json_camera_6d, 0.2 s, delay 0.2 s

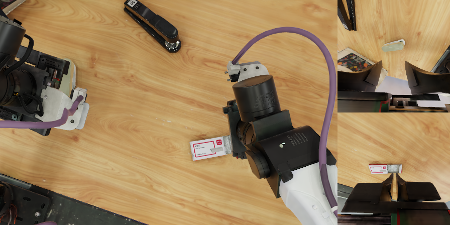R 140 48 700, -5 -17 98, 99 -17 2, 6. L -229 -47 653, 32 1 95, -30 95 9, 70. Camera 759, 0 -17 -99
{"right": {"position": [0.140, 0.048, 0.700], "rotation": [-0.159, -0.972, -0.174, 0.986, -0.166, 0.025], "gripper": 0.006}, "left": {"position": [-0.229, -0.047, 0.653], "rotation": [0.901, 0.309, -0.305, -0.296, 0.951, 0.086], "gripper": 0.070}}

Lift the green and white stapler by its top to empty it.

{"right": {"position": [0.139, 0.047, 0.696], "rotation": [-0.168, -0.969, -0.181, 0.984, -0.175, 0.028], "gripper": 0.007}, "left": {"position": [-0.223, -0.049, 0.665], "rotation": [0.761, 0.620, -0.189, -0.623, 0.781, 0.053], "gripper": 0.064}}
